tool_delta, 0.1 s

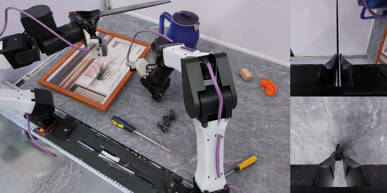R 44 689 544, -30 94 16, 49 1 87, 16. L -145 379 621, 77 0 64, 0 100 -1, 5. Camera 716, 0 78 62, 100 0 0

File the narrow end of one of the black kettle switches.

R496499505500499501484 L500500500500500500495
